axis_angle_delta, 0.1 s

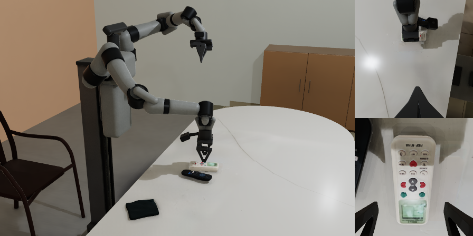R 491 -137 66, -1 0 -100, -24 97 0, 71. L 408 62 456, 16 -53 -83, -98 -20 -6, 0. Camera 918 -1652 822, -32 88 -34, 94 34 0

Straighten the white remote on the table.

right position: -0.1 0.1 -0.9; rotation: 0.44 -0.66 -0.61 0.2; gripper: 7.2
left position: 0.0 0.0 0.0
